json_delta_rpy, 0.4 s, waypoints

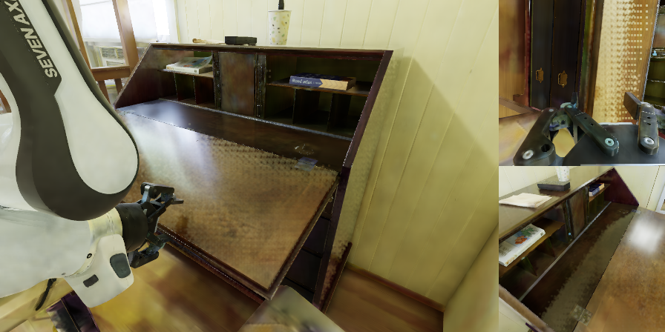R 219 -347 -46, 83 19 -53, 52 9 85, 71. Camera -9 -693 285, 72 50 -47, 57 -82 1

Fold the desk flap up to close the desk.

{"arm": {"position": {"x": 6.2, "y": -0.8, "z": -9.5}, "rotation": {"roll": -0.9, "pitch": -0.1, "yaw": 0.0}, "grip": 0.80}}
